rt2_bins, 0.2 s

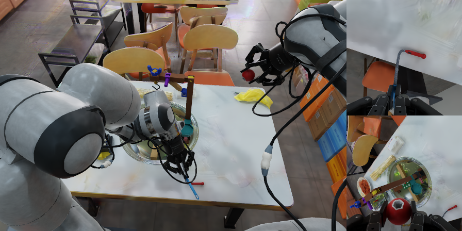R 460 -199 466, 32 46 -83, -54 -63 -56, 40. L 262 -19 114, -49 -38 -78, 50 -86 10, 8. Camera -120 -2 952, 63 5 -78, 8 -100 0

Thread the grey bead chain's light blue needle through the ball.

0 128 128 128 128 128 128 252 128 130 129 127 129 130 255
